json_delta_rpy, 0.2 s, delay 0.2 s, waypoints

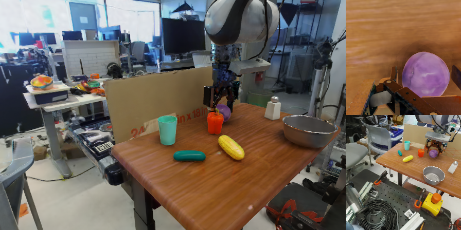R 679 -53 26, 0 -1 -100, 0 100 -1, 78. Camera 275 431 253, 76 -55 -35, -59 -81 -1

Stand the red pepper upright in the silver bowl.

{"arm": {"position": {"x": -0.8, "y": 0.1, "z": 0.7}, "rotation": {"roll": 0.1, "pitch": 0.2, "yaw": 0.7}, "grip": 1.00}}
